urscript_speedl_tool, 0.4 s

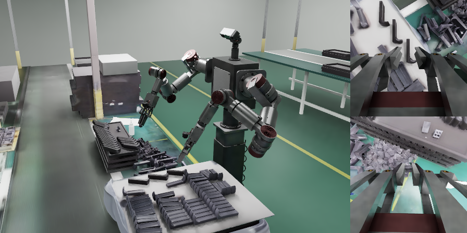R -218 749 1929, -38 84 -38, -70 0 71, 15. L 26 701 1350, -46 88 9, 19 0 98, 31. Camera 888, 0 34 94, 100 0 0

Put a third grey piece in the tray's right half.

speedl(in_tool([0.093, 0.229, -0.005, -0.21, 0.00, 0.35]), a=5) # right
rq_move(255) # right
speedl(in_tool([0.000, 0.000, 0.000, 0.00, 0.00, 0.00]), a=5) # left
rq_move(155) # left
